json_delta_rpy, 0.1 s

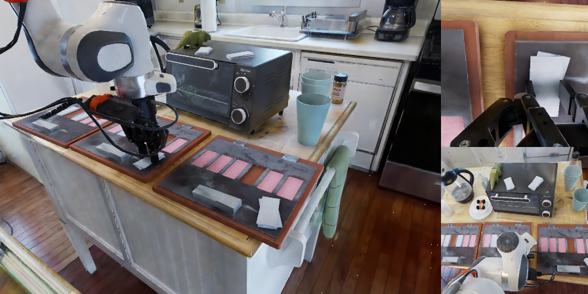R 391 -89 30, 0 2 -100, -1 100 2, 33. Camera 1 -567 410, 71 47 -52, 54 -84 -3

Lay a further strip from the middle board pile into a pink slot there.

{"arm": {"position": {"x": 8.9, "y": 8.7, "z": 7.1}, "rotation": {"roll": 0.1, "pitch": 0.1, "yaw": -0.6}, "grip": 0.00}}
